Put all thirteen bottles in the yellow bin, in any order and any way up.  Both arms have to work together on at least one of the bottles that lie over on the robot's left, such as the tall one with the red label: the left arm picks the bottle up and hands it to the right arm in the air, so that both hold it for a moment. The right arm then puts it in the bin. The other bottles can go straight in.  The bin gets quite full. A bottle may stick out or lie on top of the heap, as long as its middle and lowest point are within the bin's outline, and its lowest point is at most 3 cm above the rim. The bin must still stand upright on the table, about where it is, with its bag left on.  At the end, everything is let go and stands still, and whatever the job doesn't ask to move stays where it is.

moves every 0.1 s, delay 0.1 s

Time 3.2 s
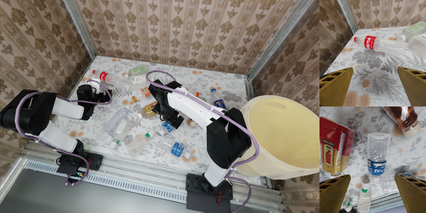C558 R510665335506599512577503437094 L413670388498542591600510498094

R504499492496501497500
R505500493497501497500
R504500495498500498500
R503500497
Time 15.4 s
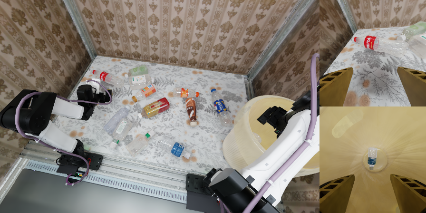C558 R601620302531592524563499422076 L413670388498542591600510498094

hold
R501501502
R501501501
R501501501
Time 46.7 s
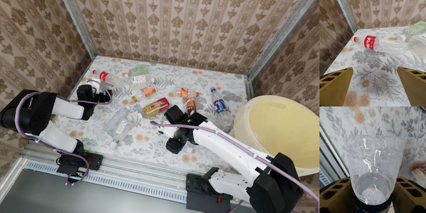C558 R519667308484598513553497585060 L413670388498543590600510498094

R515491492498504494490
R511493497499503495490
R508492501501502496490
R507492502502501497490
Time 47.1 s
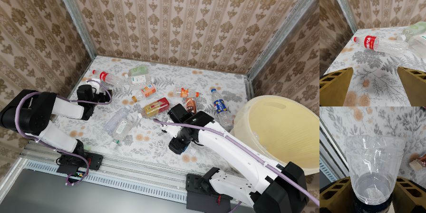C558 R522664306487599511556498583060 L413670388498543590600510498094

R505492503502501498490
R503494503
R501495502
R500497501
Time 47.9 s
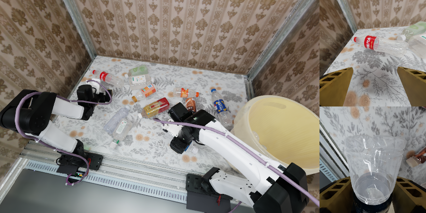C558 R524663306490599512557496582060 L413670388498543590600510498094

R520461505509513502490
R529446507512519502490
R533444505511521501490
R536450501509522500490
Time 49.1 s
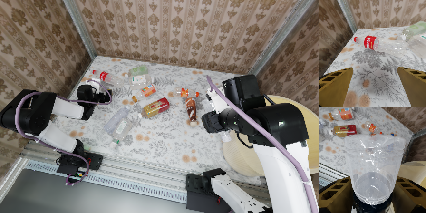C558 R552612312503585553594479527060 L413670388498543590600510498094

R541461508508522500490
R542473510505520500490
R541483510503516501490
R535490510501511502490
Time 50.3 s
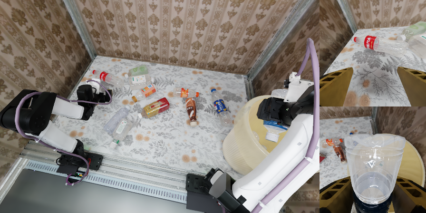C558 R592602306531584544591488460060 L413670388498543590600510498094

R529539509500509512490
R527542510501510510490
R526543512501512509490
R523545513502514508490
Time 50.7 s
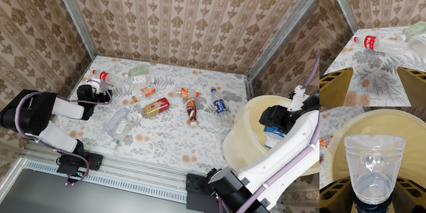C558 R598614304524590535585497448060 L413670388498543590600510498094

R522545512502515506490
R521547510501517505490
R520546509501518503490
R519545508501518502490
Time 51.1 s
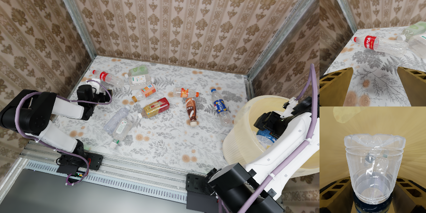C558 R600629304519594528577504436060 L413670388498543590600510498094

R517545508500518501490
R516543507500517500490
R515545508500517500490
R514547508500517501490
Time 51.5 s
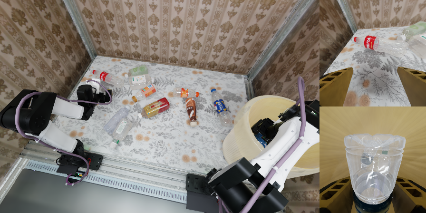C558 R602643303518596521563505423060 L413670388498543590600510498094

R513547508500517501490
R513549508499517502490
R512552507498517502490
R512553507498517502490
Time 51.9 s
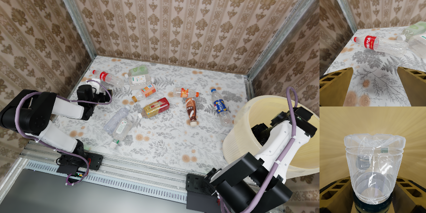C558 R604656303518597515549505413060 L413670388498543590600510498094

R510548506499512501490
R509542507501507499490
R507532507501503498490
R506526506
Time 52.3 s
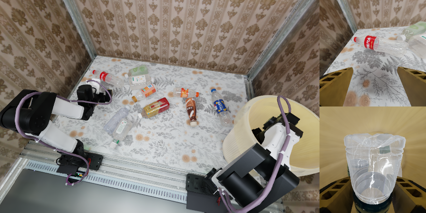C558 R605668303517598511538504408060 L413670388498543590600510498094

R505519506501500498517
R503517504500499499517
R501515503499499500515
R500514502
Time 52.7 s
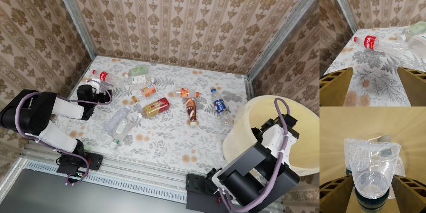C558 R606670304519597513537505407075 L413670388498543590600510498094

R499515501
R498515501
R498490500499498500500
R496464499499497500500
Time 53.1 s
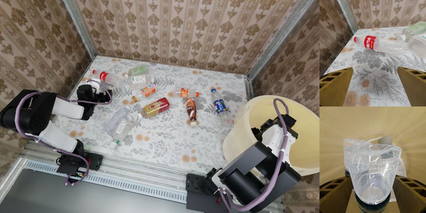C558 R607671304519597513537505407075 L413670388498543590600510498094

R494444497500494498500
R493429495501491495500
R487428490501488494500
R482432486499486496500
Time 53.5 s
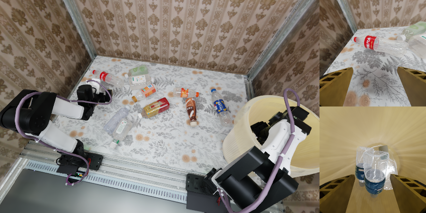C558 R608655306524596517541506409075 L413670388498543590600510498094

R480435485498486496500
R479437486498485496500
R478437486499484495500
R476437486499484494500
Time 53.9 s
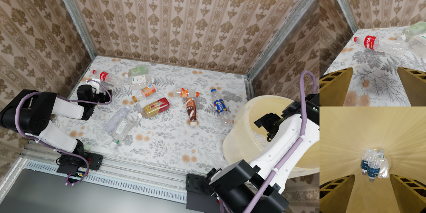C558 R606634304529593521552503414075 L413670388498543590600510498094

R479457488499488497500
R482478490499492500500
R486496492498494503500
R489498496499496502500
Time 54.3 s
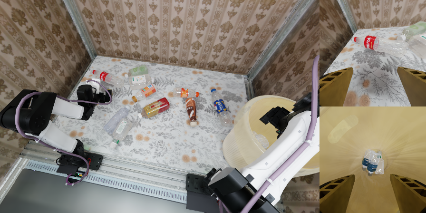C558 R603621302532592524559500419075 L413670388498543590600510498094

R492497498500496501500
R493496499501497501500
R494496499
R496495500
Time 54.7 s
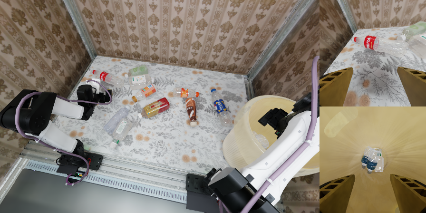C558 R602622301530593522561499421075 L413670388498543590600510498094

R498495500
R499496500
hold
hold
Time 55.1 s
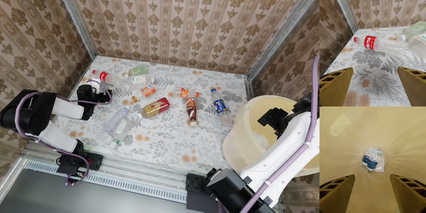C558 R601620301530592524562500422075 L413670388498543590600510498094

hold
hold
R497478512504494498515
R493457524509487496515
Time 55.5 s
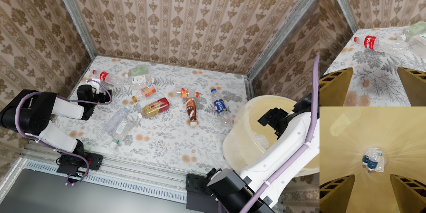C558 R601620301530592525562500422079 L413670388498543590600510498094

R487454532509483495508
R480470535505482497500
R473492535498483499500
R472500535495484498500
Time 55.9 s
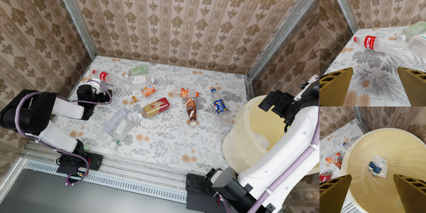C558 R596604310533585541575503433090 L413670388498543590600510498094

R474501535494487495500
R478503532493491492500
R481506532492493490500
R482508531491494490500
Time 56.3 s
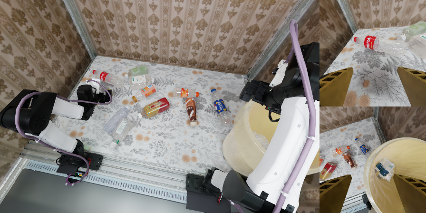C558 R584603321526586545588498452090 L413670388498543590600510498094

R483511532491495489500
R483513532491495489500
R482515531491495489500
R483520530491495491500
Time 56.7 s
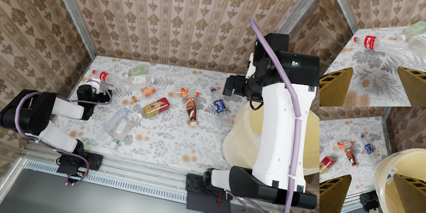C558 R574606331527587541593487466090 L413670388498543590600510498094

R484525529492496492500
R484529528492496494500
R485537527492496496500
R485544527493496498500
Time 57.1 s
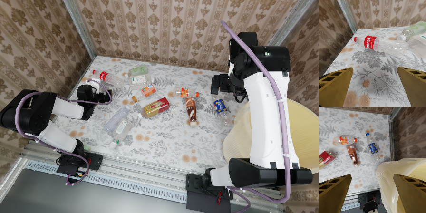C558 R566611337527589537595481477090 L413670388498543590600510498094

R486548526493497500500
R485548526495496502500
R483549527496496504500
R481551525496495505500
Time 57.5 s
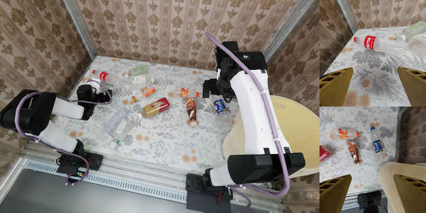C558 R562623341524592531597480483090 L413670388498543590600510498094

R480552525496494506500
R479553524496494507500
R479553523496494507500
R479554522496493507500
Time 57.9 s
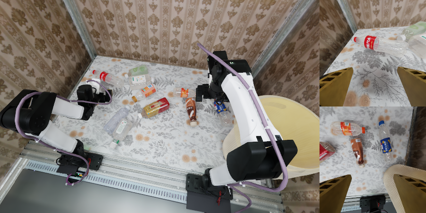C558 R558636345517595527598486488090 L413670388498543590600510498094

R479555521496493507500
R480552519497493507500
R484541515498494505500
R485537513498495504500
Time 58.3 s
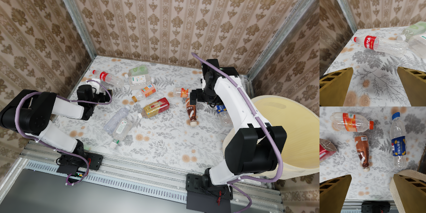C558 R553649349508597524600493494090 L413670388498543590600510498094

R486534512498495504500
R487535510497496503500
R489535507496496503500
R490531505497496502500
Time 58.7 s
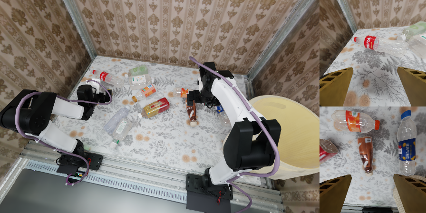C558 R551655352504597524600496496090 L413670388498543590600510498094

R491528504497496502500
R491527503497497501500
R492527503496497501500
R492528502496497501500
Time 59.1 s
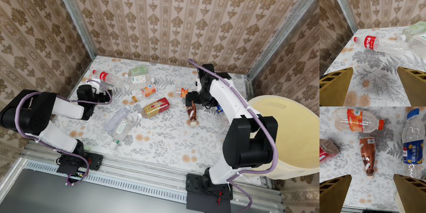C558 R549658353502597524600499498090 L413670388498543590600510498094

R492528501495497501500
R493525499496498501500
R494522499496498500500
R495520498496498500500
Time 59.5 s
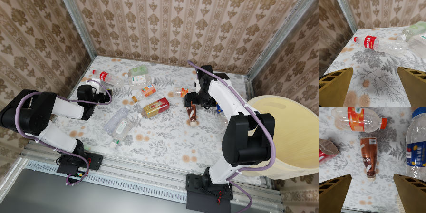C558 R548660354500597523600500499090 L413670388498543590600510498094

R495519498496498499500
R495519498496498499500
R496519498496499499500
R497517498497499499500
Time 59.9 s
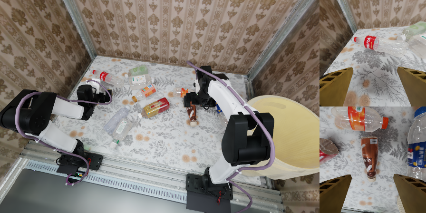C558 R548662354500597522600500500090 L413670388498543590600510498094

R499510498
R500503500
hold
hold
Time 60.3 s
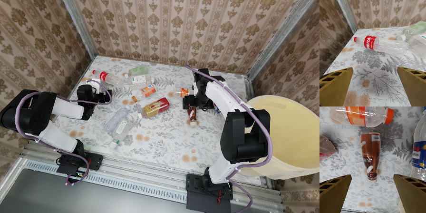C558 R547665353500598520600500501090 L413670388498543590600510498094

hold
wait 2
R498514502
R496529504499499500500
R495541507
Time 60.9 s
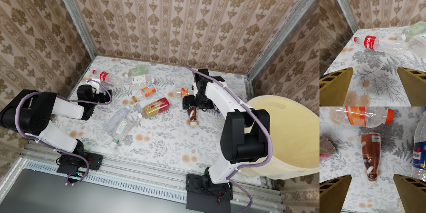C558 R547667353500598520600500502090 L413670388498543590600510498094

R497545510
R498543514
R499533515504500501500
R499521514505500501500
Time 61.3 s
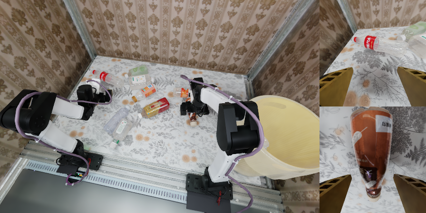C558 R546682353500599516600500503090 L413670388498543590600510498094

R499511512504500501500
R500504510504500501500
R500502506
R501502503
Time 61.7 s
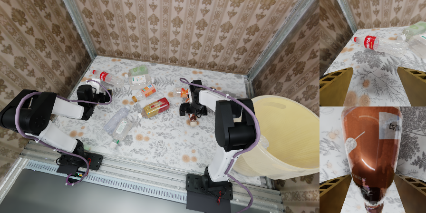C558 R546686356499598520600500503090 L413670388498543590600510498094

R501501502
hold
hold
R501501501499500500460
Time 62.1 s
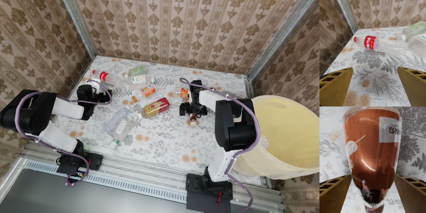C558 R546686356499598521600500503090 L413670388498543590600510498094

R501501501499500500460
R501501501500500500460
R500499501500500500460
R500499501500500500460
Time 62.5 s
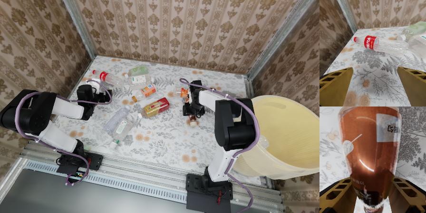C558 R546687356499598520600500503052 L413670388498543590600510498094

R500499501500500500460
R500499501500500500460
R501475498
R503450496501501500490
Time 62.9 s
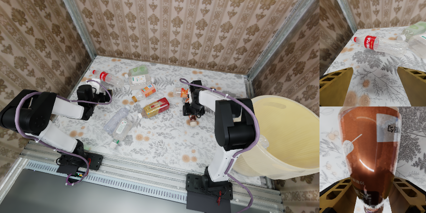C558 R545687356499598520600500503051 L413670388498543590600510498094

R509429491503505499490
R514415486506507499490
R514433484505507499490
R511459485502506499490
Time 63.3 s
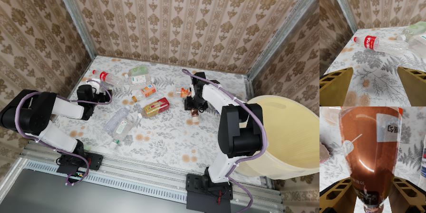C558 R546670357499597524600500502051 L413670388498543590600510498094

R507484486498505499490
R506492488497504499490
R505491493499504499490
R505490495501504499490
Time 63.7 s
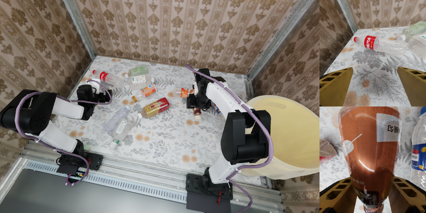C558 R547666355500597523600501500051 L413670388498543590600510498094

R505490497502503499490
R504490500503502499490
R503491500503501499490
R502494501
